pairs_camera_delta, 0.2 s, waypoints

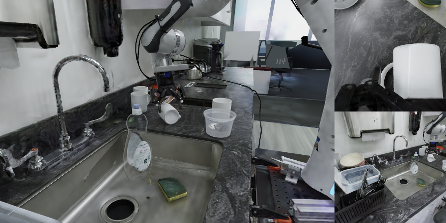R 14 -2 912, 18 98 -9, -95 15 -28, 83. Camera 487, 0 -94 -33

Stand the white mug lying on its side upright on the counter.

position x=-13 y=+11 z=+9 rotation rx=-6.9 ry=-1.1 rz=+0.2 grip=+1
